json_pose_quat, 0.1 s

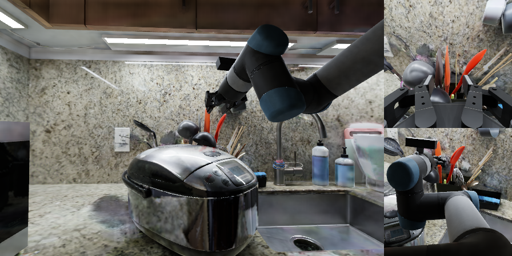R 770 -292 323, 68 -62 -40, -67 -74 0, 45. Camera 516 296 253, 52 -86 1, -86 -52 0
{"arm": {"position": [0.770, -0.292, 0.323], "rotation": [0.198, 0.782, -0.300, 0.510], "gripper": 0.045}}

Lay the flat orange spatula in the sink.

{"arm": {"position": [0.774, -0.296, 0.319], "rotation": [0.198, 0.782, -0.304, 0.506], "gripper": 0.025}}
